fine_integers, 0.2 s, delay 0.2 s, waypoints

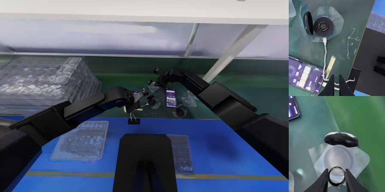R 616 -69 67, 22 53 -82, 92 -39 0, 23. L 406 57 132, 16 -43 -89, -94 -34 -1, 6. Base. Camera 218 26 569, 49 0 -87, 1 -100 1
61555,-6891,6686,-22579,-15020,-7136,2320,40596,5656,13238,23018,-16219,5701,630,0,0,0

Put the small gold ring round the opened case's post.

62160,-6067,6080,-22522,-15060,-7222,1879,40595,5659,13219,22985,-16075,5681,668,0,0,2
